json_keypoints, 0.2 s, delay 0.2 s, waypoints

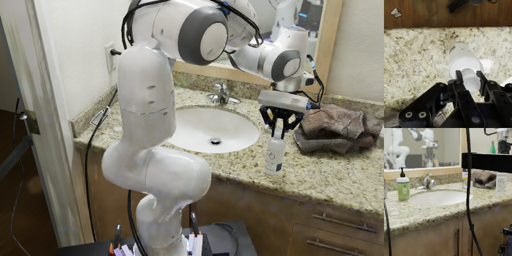R 263 -417 158, -1 2 -100, 56 83 1, 27. Camera -699 57 845, 83 -17 -54, -20 -98 0
{"arm": {"points": [264.4, -418.8, 277.6, 250.2, -436.1, 157.3, 276.7, -397.3, 157.8]}}

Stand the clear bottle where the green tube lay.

{"arm": {"points": [266.2, -420.0, 261.6, 258.8, -430.7, 141.6, 273.1, -409.4, 141.6]}}
